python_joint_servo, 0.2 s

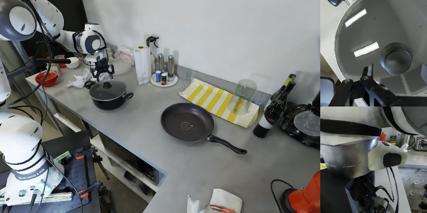R joints 51 16 0 -116 0 130 137, 373 452 179, -2 -2 -100, 100 7 -3, 70. Camera 318 -521 770, 31 68 -67, 91 -42 0
arm.servo_j([0.888, 0.276, -0.006, -2.026, 0.003, 2.265, 2.383])
arm.gripper.move(0.070)

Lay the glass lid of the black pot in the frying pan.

arm.servo_j([0.884, 0.301, -0.007, -2.065, 0.000, 2.357, 2.363])
